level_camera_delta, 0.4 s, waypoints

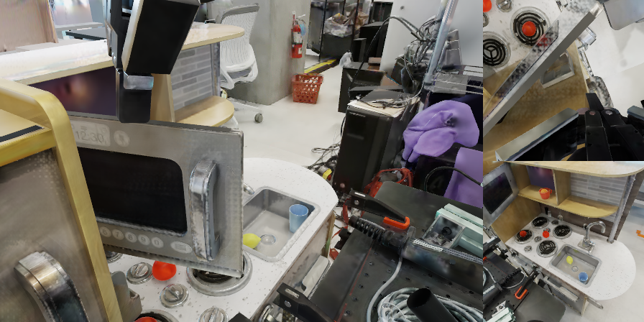R -77 82 234, -15 98 -10, 49 -1 -87, 0. Camera 524, 0 48 88, 100 0 0

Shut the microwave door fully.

R495551508503506498501
